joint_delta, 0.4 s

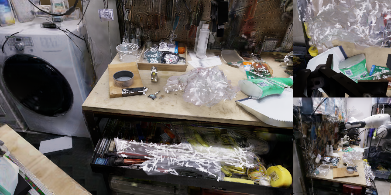R joints -23 40 1 -55 -11 98 40, 683 -329 230, -6 -18 -98, 87 47 -14, 88. Camera 23 -521 451, 64 48 -60, 59 -81 -2

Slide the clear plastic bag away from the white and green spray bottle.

R501499500504498495506500
